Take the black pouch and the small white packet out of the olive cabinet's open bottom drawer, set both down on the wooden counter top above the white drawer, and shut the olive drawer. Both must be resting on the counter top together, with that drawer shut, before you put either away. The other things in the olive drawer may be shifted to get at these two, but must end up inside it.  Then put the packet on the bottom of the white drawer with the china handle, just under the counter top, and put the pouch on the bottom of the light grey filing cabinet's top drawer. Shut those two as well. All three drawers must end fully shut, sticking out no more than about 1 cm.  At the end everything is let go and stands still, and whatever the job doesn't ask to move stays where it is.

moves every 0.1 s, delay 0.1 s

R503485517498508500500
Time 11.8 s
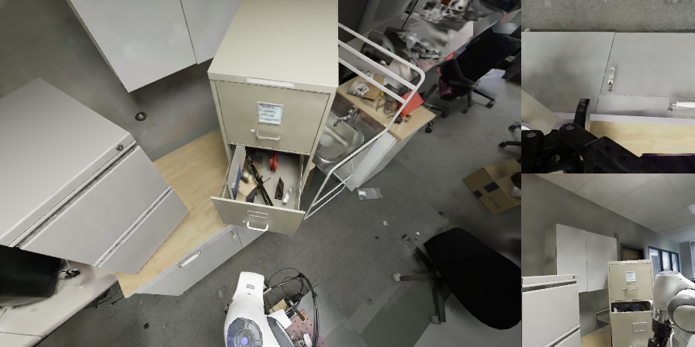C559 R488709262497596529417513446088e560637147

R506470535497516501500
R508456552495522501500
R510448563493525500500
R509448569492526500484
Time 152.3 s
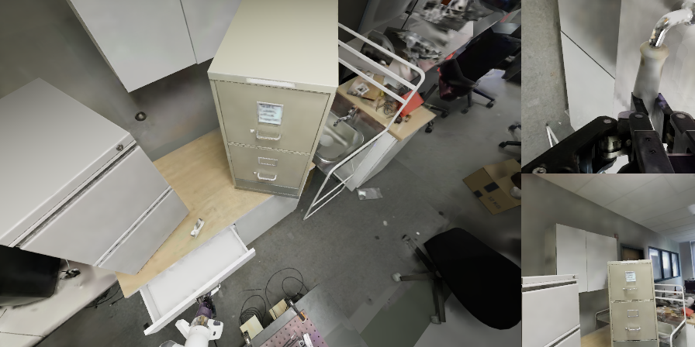C559 R436815262498576565449443565012e459689163

R500500499494501500490e497482516
R500500499494501500515e497482516
R501500498494501500515
R501500498495500500515
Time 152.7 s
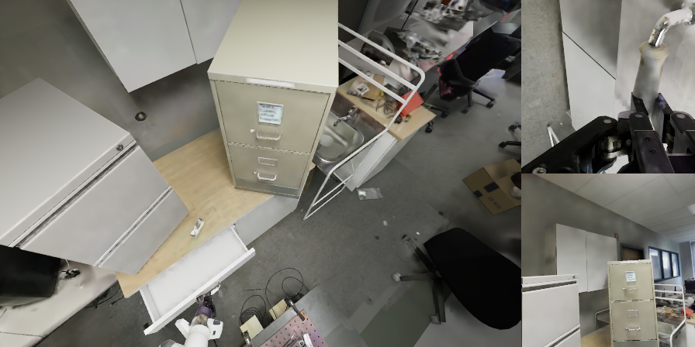C559 R436815263499577563449445566024e459689165

R502500496495501500507
R502499494496500500500
R502498493496500501500e501487504
R502497494497501501500
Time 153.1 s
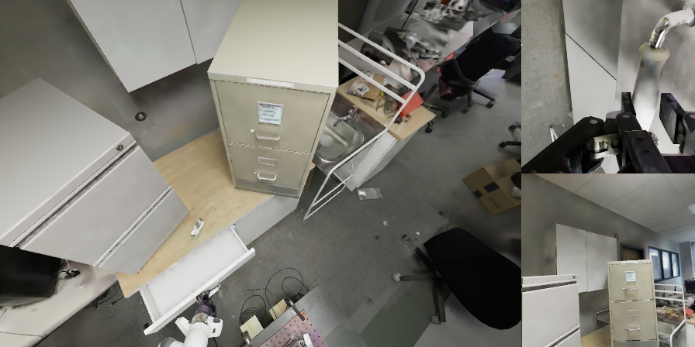C559 R435816263498578562449446567027e459688166

R504496495
R504496498
R505498499
R504500499
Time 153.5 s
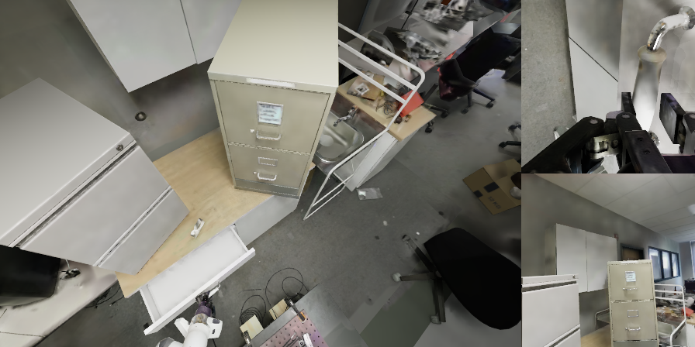C559 R436814262498579561450447568027e459685166

R503487490
R501473480
R498466476495498502500
R496462474491497503500
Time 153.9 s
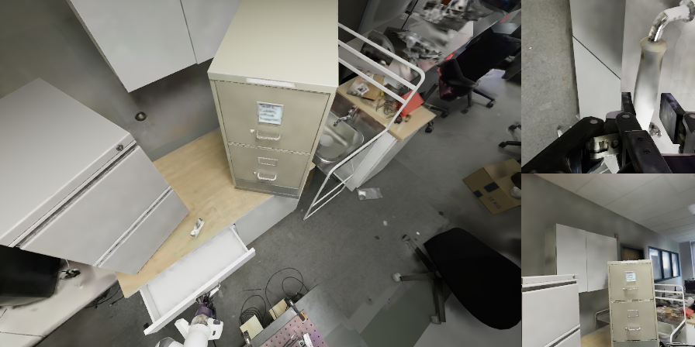C559 R436811259498581559450448569027e460679168

R493463482485496506500
R490467490480495509500
R487468501477495511500e526429546
R485467510476495512500e530432558
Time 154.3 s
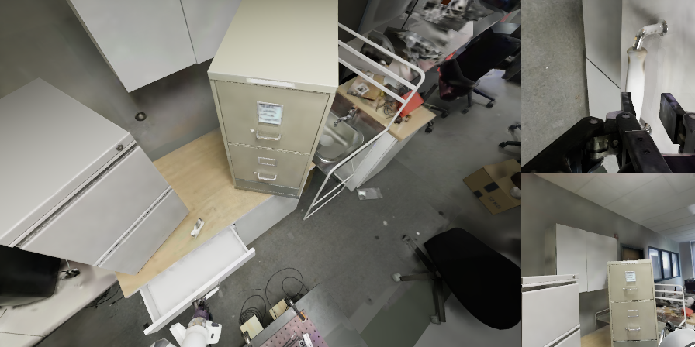C559 R432802255489588546450456574027e466663174

R485467515476497514500
R484468515475499515500
R482468518475500515521e539453561
R480467521476501514521
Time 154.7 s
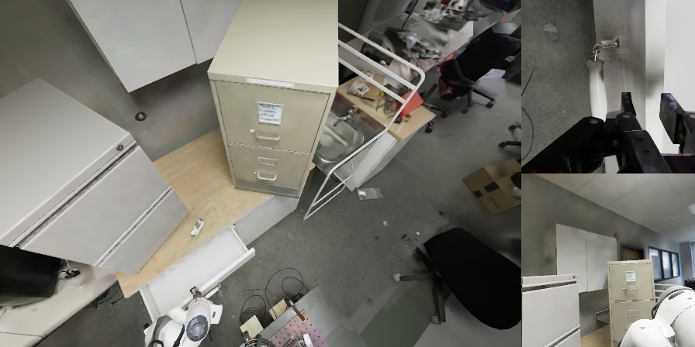C559 R427793263474594523452467581029e474647191

R479466530477501513526
R479467537477501512517
R482473539482500508508
R484479541487500504500
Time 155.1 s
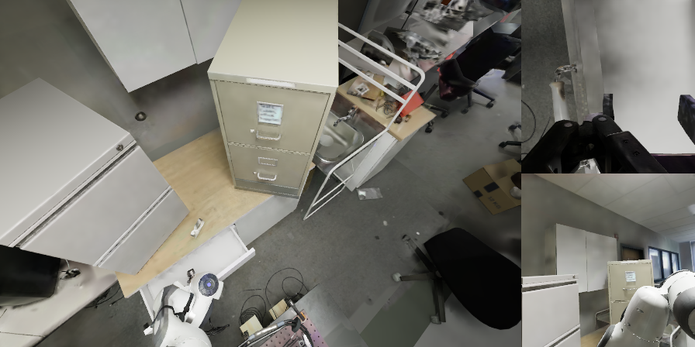C559 R421780274458591501454478586055e484639205

R485486540490499501500
R486497527493500498500
R487501529496498495500
R489504533498497493500
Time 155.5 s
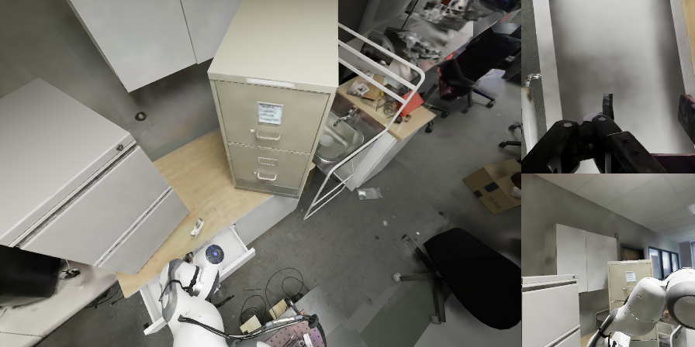C559 R418772285452588493453481586055e487638212

R489504541499496491500
R491509535499497491500
R492510539501496489500e477526516
R493512541503494487500e476529517
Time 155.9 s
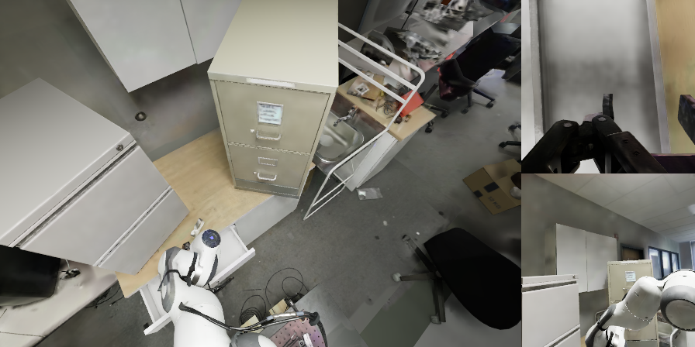C559 R416767295455589491447482583055e486640215

R492511545505492486500
R491511548507490485500
R491513550508488483500
R492516540507491484500
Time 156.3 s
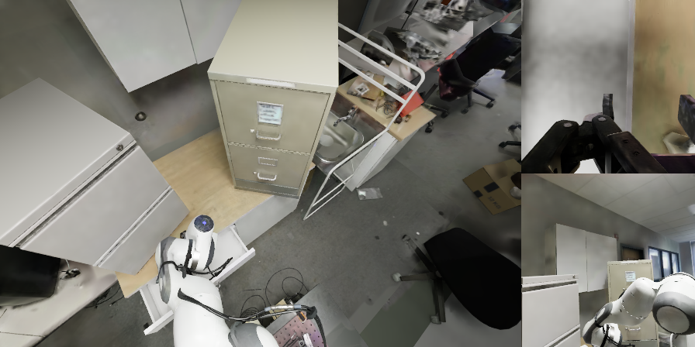C559 R416763308463593492436480574055e484644219

R493519540508490482500
R494520540510488479500
R495521542511486477500
R494521541511486477500
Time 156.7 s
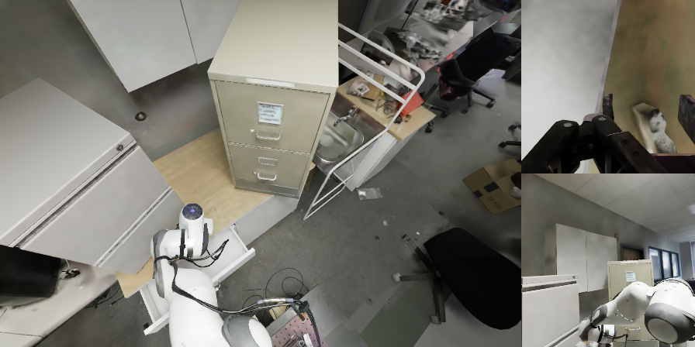C559 R416762319475597497424483563055e480650223

R493522531509490481500
R494524527508491482500
R495525524508491483500
R495524522507491483500
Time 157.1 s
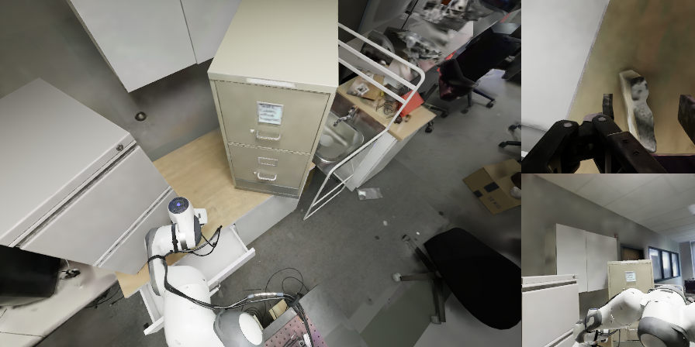C559 R416763328488599502416488553055e476657226

R495523518506492485500
R495523514506493486500
R495524511505493487500
R495524509505493487500
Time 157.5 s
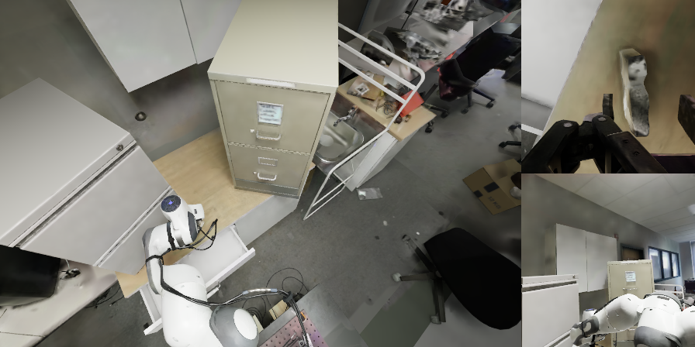C559 R417764332496600506412494546055e473662227

R494524509505493487500
R495524509505493487500
R494524508505494488500
R494522505504495490500
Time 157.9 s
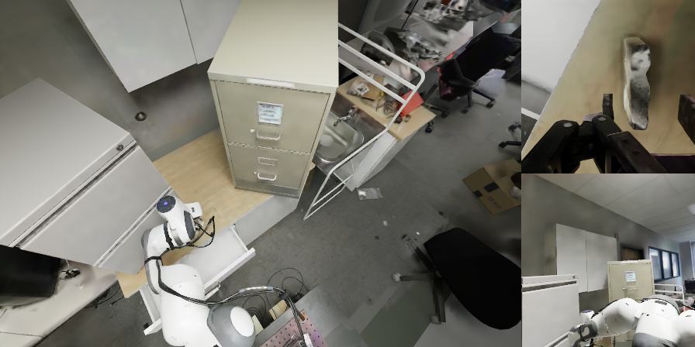C559 R417766335502600508408498540055e472665229

R494520503504497491500
R494518501503498492500
R494517500503499493500
R494517499503499493500
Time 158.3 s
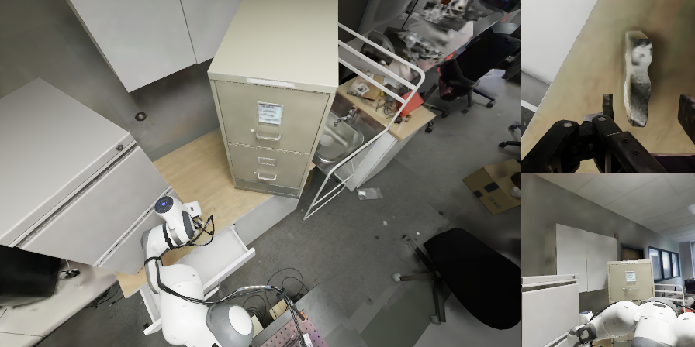C559 R417767336503600509408500539055e471668229

R494517498502499493500
R494516498502499494500
R495514498502501496500
R498510499502501497500
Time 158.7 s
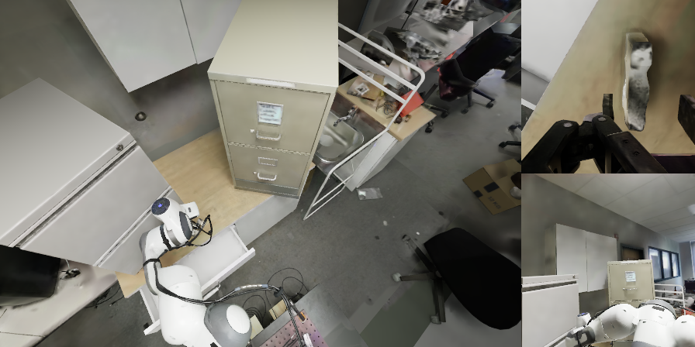C559 R416770335507599510407503537055e470670229

R500505500
hold
R501497501
R501496500
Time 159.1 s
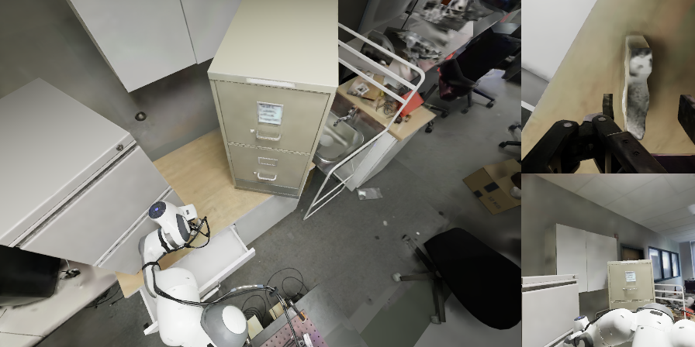C559 R416772336510599512408504538055e468672229

R501497499
R500499497
R500499497
R500499497
R500499497
R500499497
R500499497
R500500497
